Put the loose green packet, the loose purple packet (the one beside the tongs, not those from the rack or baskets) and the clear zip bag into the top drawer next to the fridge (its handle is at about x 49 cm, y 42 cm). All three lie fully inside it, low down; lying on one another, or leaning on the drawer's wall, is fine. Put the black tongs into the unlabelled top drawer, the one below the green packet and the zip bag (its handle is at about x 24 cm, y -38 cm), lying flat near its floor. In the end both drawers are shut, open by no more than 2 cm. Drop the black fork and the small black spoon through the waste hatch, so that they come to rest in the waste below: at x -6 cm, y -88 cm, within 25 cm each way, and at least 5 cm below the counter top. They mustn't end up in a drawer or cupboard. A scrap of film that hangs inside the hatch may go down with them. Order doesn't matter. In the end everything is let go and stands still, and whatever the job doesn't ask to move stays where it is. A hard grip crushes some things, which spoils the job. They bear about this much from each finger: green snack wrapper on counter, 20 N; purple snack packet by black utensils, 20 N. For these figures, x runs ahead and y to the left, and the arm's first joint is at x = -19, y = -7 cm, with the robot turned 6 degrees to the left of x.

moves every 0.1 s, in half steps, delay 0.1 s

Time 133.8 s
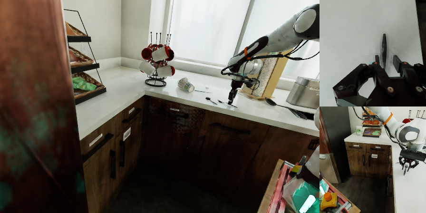C525 R635597498501600497438498421035e639477392

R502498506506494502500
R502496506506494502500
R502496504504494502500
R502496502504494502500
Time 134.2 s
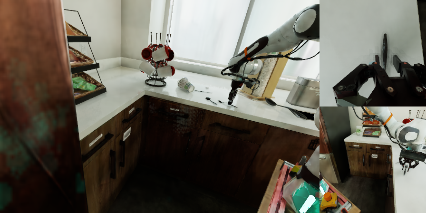C525 R635597498501600498439499421035e639477392

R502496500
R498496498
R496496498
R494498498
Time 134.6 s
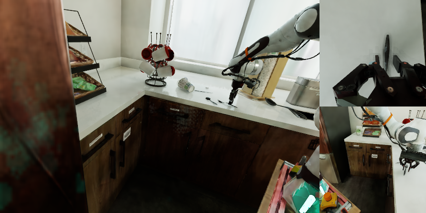C525 R636597499501600499441500419035e639477392

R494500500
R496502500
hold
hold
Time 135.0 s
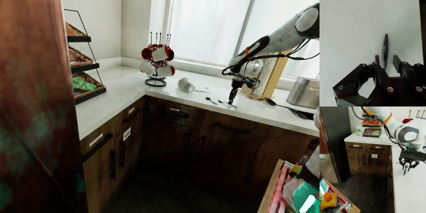C525 R635597498501600499441500419035e639477391

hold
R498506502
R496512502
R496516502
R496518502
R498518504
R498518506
